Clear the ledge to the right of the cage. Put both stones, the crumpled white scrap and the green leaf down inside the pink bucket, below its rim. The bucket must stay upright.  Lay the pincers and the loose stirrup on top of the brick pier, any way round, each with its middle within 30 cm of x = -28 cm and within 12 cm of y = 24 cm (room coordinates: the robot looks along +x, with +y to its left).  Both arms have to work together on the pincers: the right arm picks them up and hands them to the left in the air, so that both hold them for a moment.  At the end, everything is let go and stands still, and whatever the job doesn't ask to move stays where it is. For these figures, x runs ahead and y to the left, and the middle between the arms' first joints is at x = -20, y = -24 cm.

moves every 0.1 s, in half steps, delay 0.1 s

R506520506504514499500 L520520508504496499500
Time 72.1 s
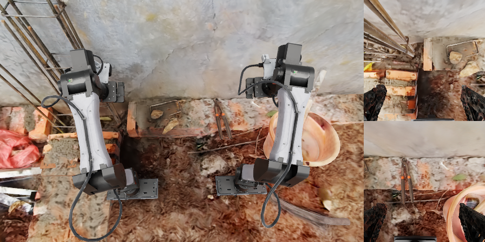C562 R567662365499588547600499503094 L431662361498588547600500504094

R512540510508528500500 L540540519508492500500
R513538511508532500500 L542538519511490499500
R517524518516538497500 L544526526518486502500
R523516526523542495500 L542518532524480503500
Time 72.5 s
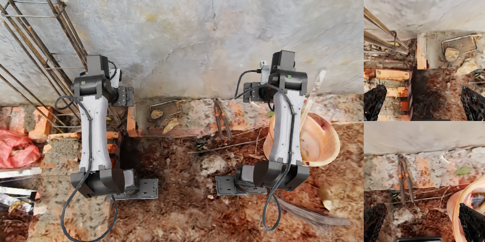C562 R568671365503590544600501492094 L438671363499589545600499504094

R524520524521540494500 L543518530522482503500
R528522525521544492500 L544520533523480501494
R530520530524546491500 L543522537525478501494
R529518528523544493500 L542520532523482501500
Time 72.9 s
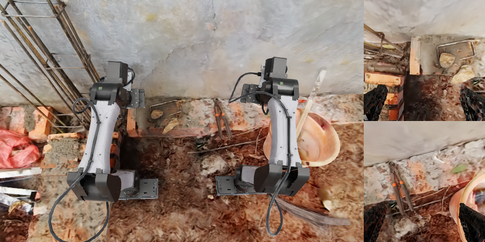C562 R569678366511588546597499477094 L446678365496588548600501507090

R533516527523546493489 L546520533523480501488
R535516530524548491489 L547518538525480500488
R531514527522544490493 L546518533523482501494
R533518527523544488491 L547524536519480500488
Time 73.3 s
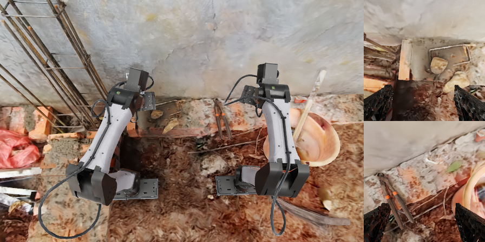C562 R572685369522586546591498459084 L456685368493585552599501510077

R539520531523548488492 L551528539519480500488
R537522528520544490495 L547532536516482501493
R539526531518546489492 L550536535515482500488
R540532532519548487492 L553534538516482501488
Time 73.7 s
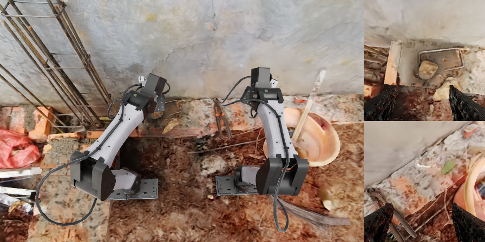C562 R576691371534582546582498443074 L465691371491583556599502514063

R537530528517544486495 L550530535515484500494
R542532528517546486491 L552536533515486500488
R545532529517548484492 L552536533515484500488
R544528526515544486500 L549534532515486500493
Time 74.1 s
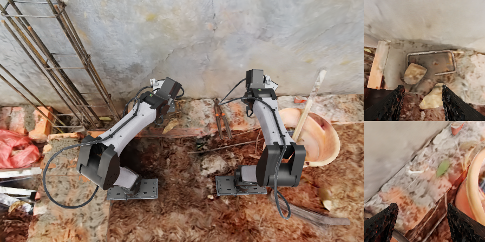C562 R580698374545579541570497428063 L475698375488581558598502517046

R547536523515544486500 L551540531515486500494
R550536522516546484500 L552540533515486500494
R549534517514544483500 L547538531513488500500
R555542517512546483500 L548542534513488500500
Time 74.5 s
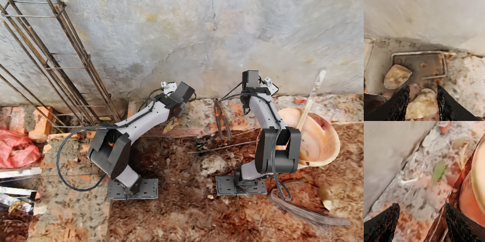C562 R584706378555576534556497417061 L484706378486579559598502520037

R560544515512546481500 L549536536515488498500
R563542511512544481500 L549532538515490498500
R561534506510540482500 L543522537515492498500
R554524502510534482500 L534508538516492497500
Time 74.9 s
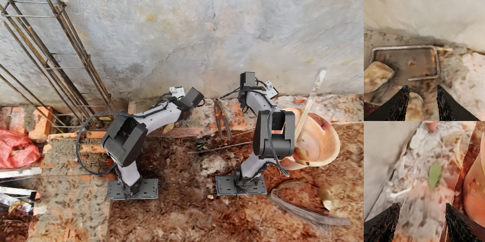C562 R590715381564573524540496408061 L490716380483579559597504522037

R548518500509530484500 L528498536516492497500
R542512500509524486500 L525498533514494496500
R538508499507522485500 L523498528513496498500
R534506500504518487500 L519496525511496499500
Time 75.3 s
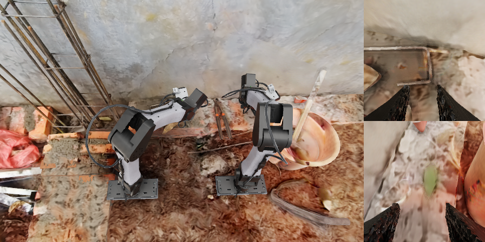C562 R595720381568571519529497404061 L493720383483578560597502524037

R532506499502516486500 L518496522511496499500
R530504499502516488500 L518496522510496501500
R530502499504516489500 L516496522510496501500
R529500501504516489500 L516496522510496501500
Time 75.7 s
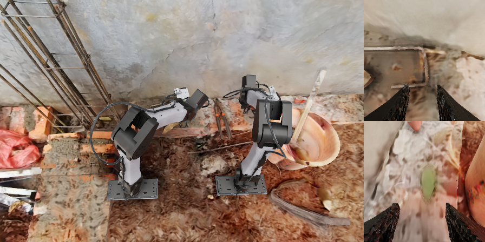C562 R597723381570570516525497403061 L495722384483578561597502524037

R527494502504514487500 L513492519510496501500
R522488503504510489500 L512488516508496500500
R520484504504508489500 L510484516509496499500
R518482502504508489500 L510484516508496500500
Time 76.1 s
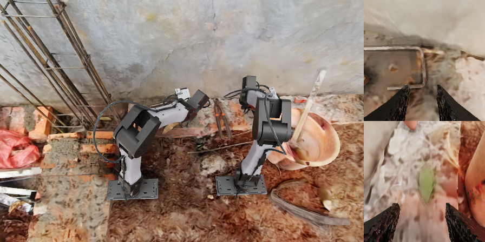C562 R598725381570570514522497403061 L496723385483577561597502524037

R518484502502508488500 L508486513508496500500
R518484502502508488500 L508486513508496500500
R516486501501506490500 L505490510506498502500
R511490499500504494500 L502494507
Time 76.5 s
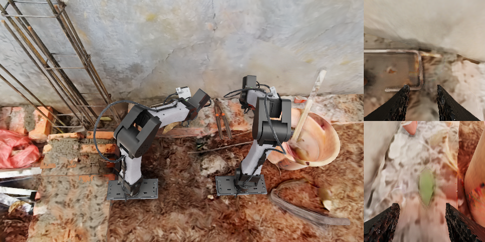C562 R600724381573567513520498402061 L497722386483576563597501525037

R507496498 L499498504
hold
hold
hold
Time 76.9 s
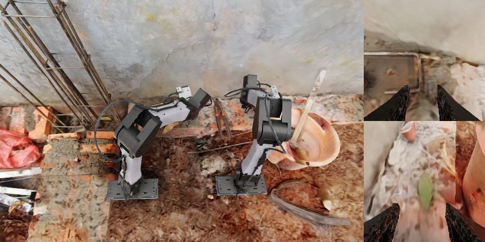C562 R601722381575565513519498402061 L497721387482575564597501526037

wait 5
R518524502499502497500 L493522508497498491500
R537546503499502496500 L483546520491498482500
R537544503 L484548518490498484500
R536546505 L479560514487500488500
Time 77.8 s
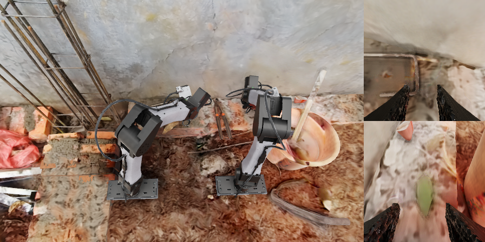C562 R604726381575565510516497401061 L497722389484575564596497527037

R534544506502496494500 L487566508487502489500
R529544507501496496500 L492560504490504493500
R522540503 L491554501491504495500
R510524503501494498500 L493538496492504498500
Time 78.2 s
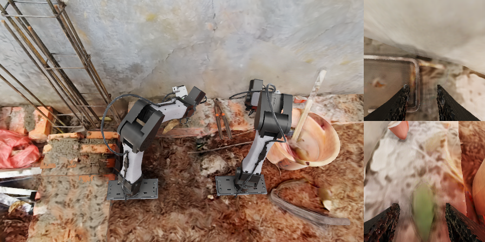C562 R610732382577564509514497401061 L495729393486578562595493529037

R501514503500492500500 L494526494492504498500
R497514497497494501500 L492522491492504500500
R495514494497494501500 L490520491492504500500
R494514492 L488520490492504500500
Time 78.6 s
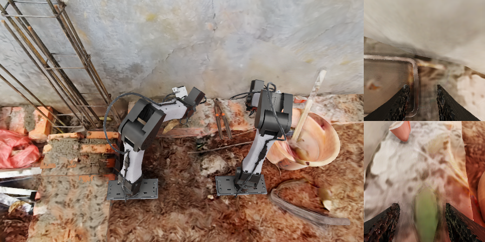C562 R612733383577562511515499401061 L496731393487578562595493529037

R494514492 L488520490492504500500
R494512492 L488518490494504500500
R494512492495496503500 L495514490
R492512491494496505460 L499506496498502499463
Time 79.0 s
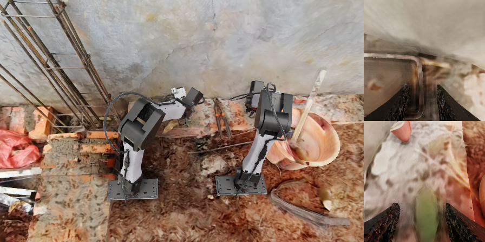C562 R612733384578561512516500401061 L494733392488579560596493528037

R492512491494498505460 L501502498500500500463
R492512491494498505460 L501500498500500500485
R492512491494498505472
R494510492494498505472
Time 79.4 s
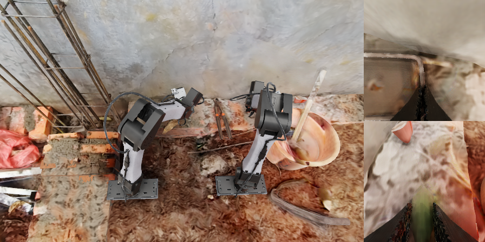C562 R612733384578561513517500401029 L494733392488579560596494527005

R495510490494500505472
R487504489494500505490 L495494496
R481496488494500505490 L487486496
R467476485494500505490 L480464496
R455460482494500505490 L476442495
R448420484 L472414489
R455382490 L474388483
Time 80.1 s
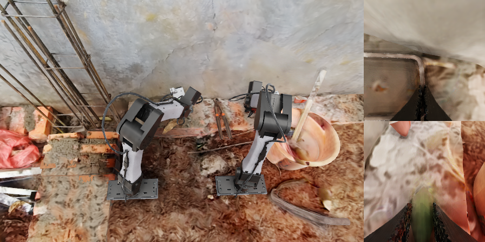C562 R608733381576564511518495402029 L492732392489580558596494527005

R477388501512506495490 L483402486
R493408515517506493490 L491426495
R501440517515506492490 L494452500
R502456515513506492490 L496462501
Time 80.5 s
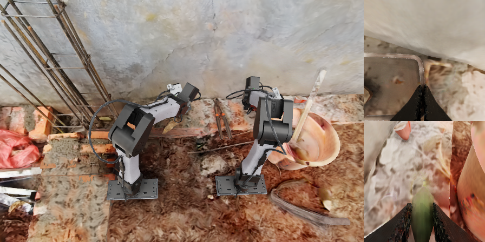C562 R603724378574566510519492402029 L490723390489581558596494527005

R504454522516506490490 L496460505
R502452526518506491490 L498458506
R505454525518504491490 L500458508507498498496
R507462517513504492490 L500464506507498498496
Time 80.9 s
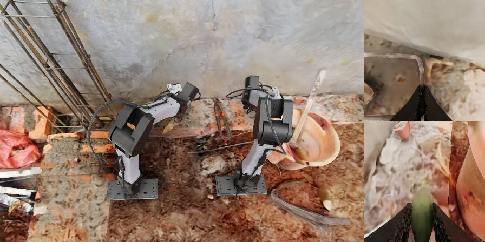C562 R603722379575566510519494402029 L490722389488581557596495527005

R506474506509504492490 L501480504
R505484506506502495490 L497496501
R503494503 L496504501
L497504501
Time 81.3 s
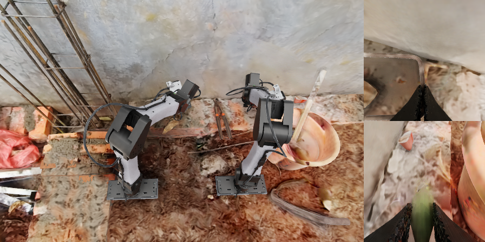C562 R603719380577563511517497401029 L490718390490580559596493527005

hold
hold
hold
hold
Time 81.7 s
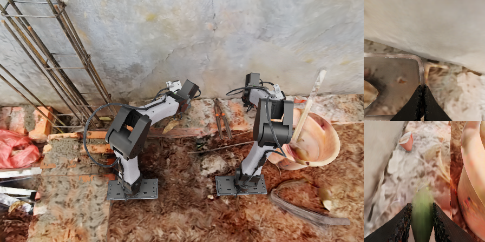C562 R603718380577563511517497401029 L490718390489580559596493527005

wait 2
L502504501
R485486495 L479498481494502498496
R470470489 L458492462490502497496
R461460486 L443490447487502496496
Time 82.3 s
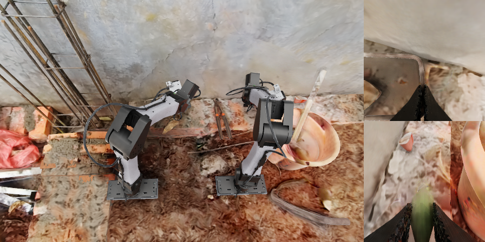C562 R603717381577563512517498401029 L489718390488580559596493528005

R461454477497502503490 L434486431483504495496
R465454470495504503490 L436490423480506496496
R466456460492506504490 L436498417478508497496
R475472465491506503490 L456510432480510498496
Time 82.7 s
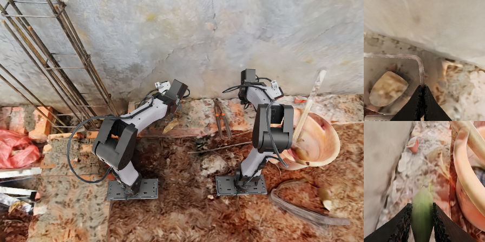C562 R596709380576563515519501402029 L478712384489581557595492531005

R477472459491506503490 L457510430480510498496
R479468454491506503490 L454510425478510495496
R474460450491504503490 L441504413478510495496
R481466460492504504490 L457504430480510496496
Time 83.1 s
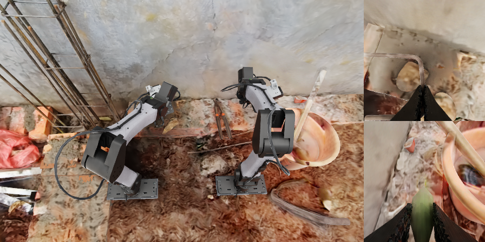C562 R593704376575565514518501402029 L470710376489584553595492531005

R489468455492504504490 L461506429480512496496
R495472444490506505490 L461512425478512497496
R495468436489504507490 L448510410478510497496
R495478448489504507490 L463510425482510497496
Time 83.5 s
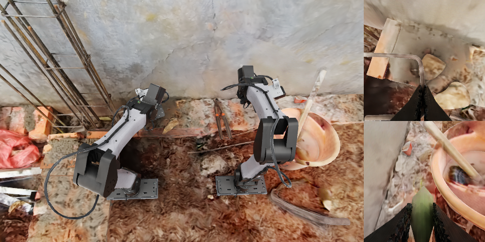C562 R591696370575565514516502401029 L460706367490587549595492532005

R503484449491504510490 L464510426483512495496
R511492445490504512490 L464514422478512495496
R518492436489504513490 L452512412478512495496
R515500444488502513490 L470512428481512494496
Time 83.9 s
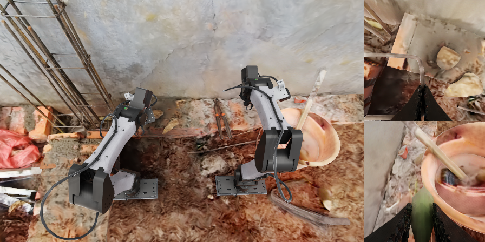C562 R592690365574566514515505401029 L452704361491588547594493532005

R518512443483500514490 L473514425481514494496
R520524441479498514490 L471516420479514493496
R528524431478500516490 L459512412479514493496
R517524447481498515490 L477514428483514493496
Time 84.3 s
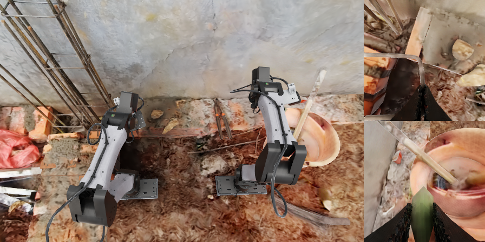C562 R598686357572568512511506401029 L442700351490589544594493534005

R517526451483496516490 L483516428483516493496
R522532450482496517490 L482516425484518491496
R533534441484498518490 L470512415485516489496
R521530460486496517490 L485512433487516489496
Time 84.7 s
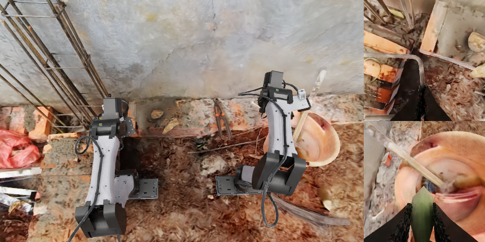C562 R602686350570571509508504400029 L435699343490590541593495535005

R520532469491494516490 L495514436488522490496
R527538475492494518490 L493510435491524489496
R539542468494496519490 L477502426495518488496
R526532483497494516490 L496502446497522489496
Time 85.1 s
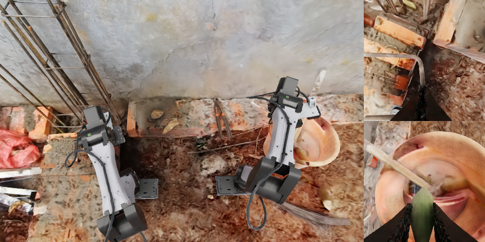C562 R608687342567574504505501400029 L426699332489593536592497538005

R524534491499492516490 L504500455500528487496
R530538491501492517490 L499494458505532489496
R542544480502496520490 L479490445509522490496
R528538490503494516490 L496490467511526493496
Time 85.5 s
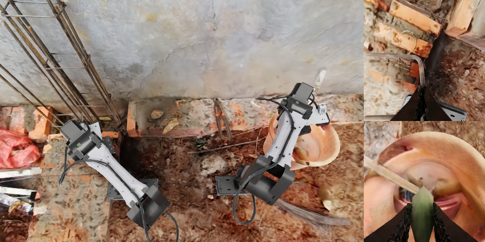C562 R615690335562578501501499400029 L418698319488594533591498542005

R527538500505492516490 L501498475513534492496
R529542501505492516490 L496504474516534490496
R540550492507496519490 L478504457519524491496
R530548499503494518490 L490500480518524495496
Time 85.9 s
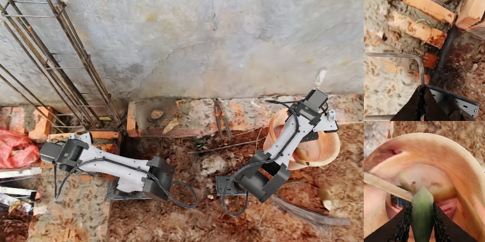C562 R620692332559581501500501400029 L413699311490594532592496539005

R527558508504494520490 L492508487525528500496
R526566512506496521490 L488516486529526503496
R532574506509500524490 L476526469531516501496
R523564507508500521490 L488524492529518501496
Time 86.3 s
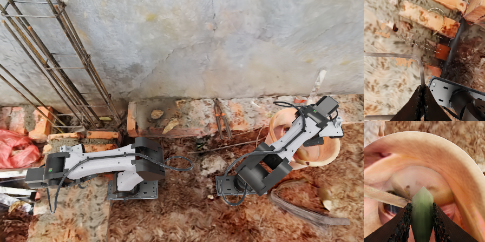C562 R625697329554584500497501400029 L408702302491594534593495536005

R516560516507496517490 L489540503532520504496
R512562521508494513490 L486556506537516509496
R514572517507496511490 L482570497541510509496
R510562514505496510490 L486552506535508509496
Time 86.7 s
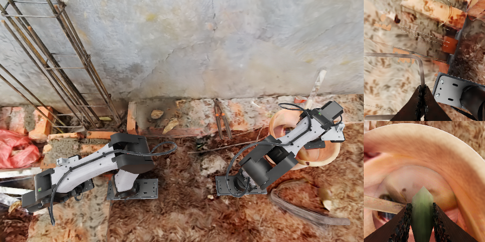C562 R628704328549587500495502400029 L406710295495590543594489532005

R510558516506496508490 L486554517533510515496
R511552518506496506490 L490552526533508516496
R510556516506496506490 L497562529536504511496
R506556514506496508490 L496556526534502511496
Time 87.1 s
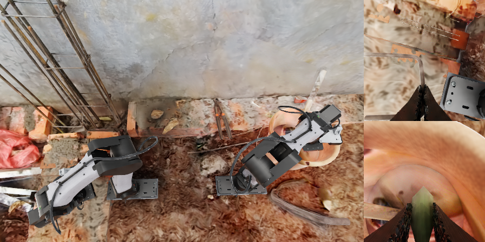C562 R629709329548587500495502400029 L404720293495586550595488529005

R504544514506496508490 L495530528529500513496
R506540514506496506490 L495522530526500512496
R504542514506496508490 L498520533523500507496
R503546511504496508490 L505524537524500503496
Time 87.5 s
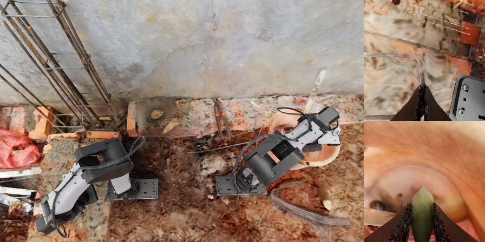C562 R630712330549587500495503400029 L403726292492585553596492528005

R501546511503496509490 L508520536523498501496
R499542510504496508490 L508516536522498503496
R499540510504496508490 L508514536522498503496
R500540508504496508490 L510516537523498501496
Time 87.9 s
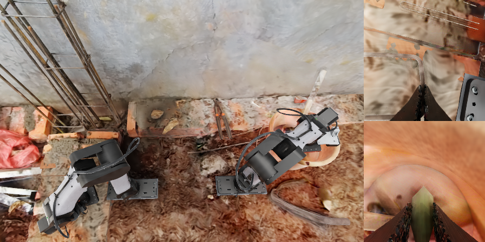C562 R630714330549587500495503400029 L402730292491585552596493527005

R500540508503496509490 L511516539523498499496
R499538510503496509490 L511510539523498499496
R498536508503496509490 L511502539523498499496
R496532507503496509490 L513498540523498499496
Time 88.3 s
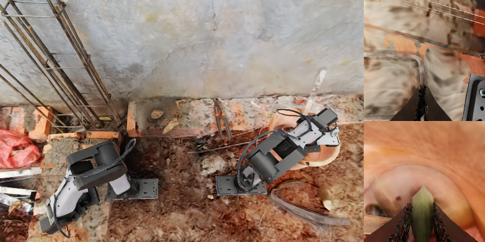C562 R631715330549587500495503400029 L402732292491585553596493527005

R496532507503496509490 L515496540523498499496
R496532507503496509490 L515496540526498498496
R496532507503496509518 L517496541526498498540
R494528506504496508518 L512494535523498499540
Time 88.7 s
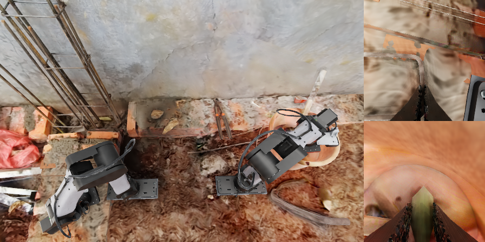C562 R631716330548588501496503400029 L403733293491584554596493527011

R496516505503498505516 L506492527516498501540
R498504506 L505492518513498500519
R501500504 L505494512507498498512
L506496506
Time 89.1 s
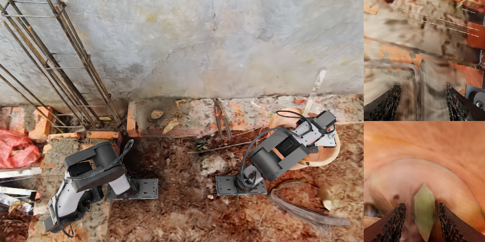C562 R630719331545589502497504400045 L403732296490580560596492527060

L507498504
L508498502
L506500502
L504500499
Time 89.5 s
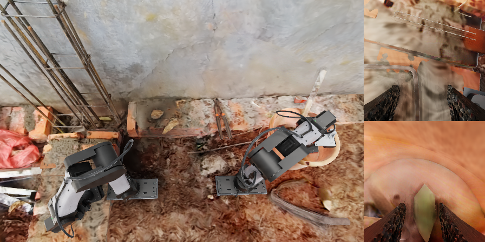C562 R630719331545589503497504400045 L403732297490579561596491527061

hold
hold
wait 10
R499476497 L499478497
R495454496 L498456499
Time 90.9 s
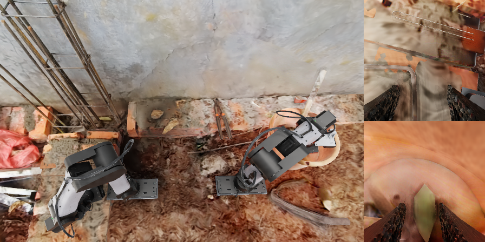C562 R630719331545589503497504400045 L404732297491579561596490527061

R483424495501486498500 L496428499
R469406490499472497500 L493410496
R453400489497458495500 L499386504487500494500
R444404493497448497500 L506368514475502486500
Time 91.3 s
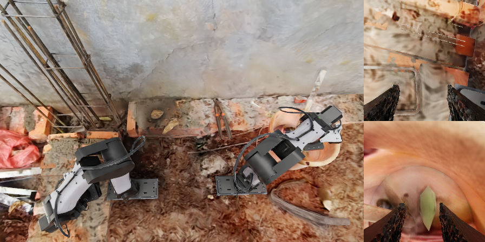C562 R630708332549587506502506400045 L403722296489580559596493527061

R430422495494444500500 L528368536462500482500
R423434499493440502500 L552380554457496476500
R424452503495444503505 L574422559460488473500
R427464506497450503505 L576450553464482474500
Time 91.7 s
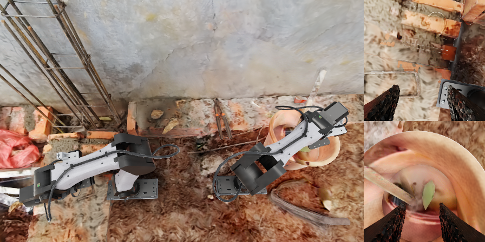C562 R624693331550585517525504403046 L406702303493590543598497521061

R431472508497454503500 L568470544467478479500
R445480508499464502500 L542478528475476486500
R441480513500462500507 L533482529476474495500
R438480516503460499507 L532486537480474498500
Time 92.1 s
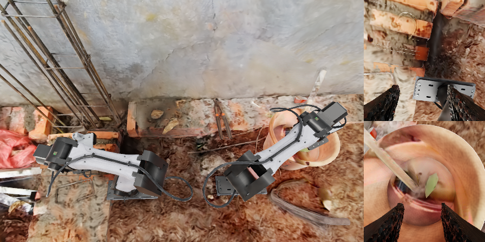C562 R617689331547585523540502408051 L419698311504596528597490522061

R432478516503458499500 L542486553479480502500
R441482513503466499500 L525486541486476504500
R439486514503466499506 L522490545487472507500
R434490517503464499506 L524492551489470507500
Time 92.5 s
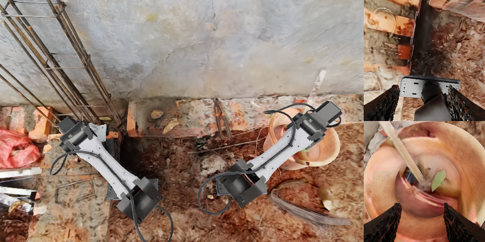C562 R610687332545584530553502415057 L429698317508598516597489523061

R427490519504460499500 L537494568491478508500
R437496514504466501500 L523492562497474510500
R436506511502466501507 L520494569499472510505
R429514513501464503507 L527496580503472509505
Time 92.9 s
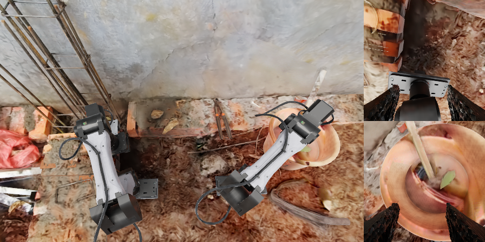C562 R603684335543583537564501423063 L438699321508600506596491527062

R419518517501462503500 L542498595505480510500
R432522510501468504500 L531496589512480508500
R432528510499470504507 L536498593514480509500
R429534511499468504507 L545500596515480507500
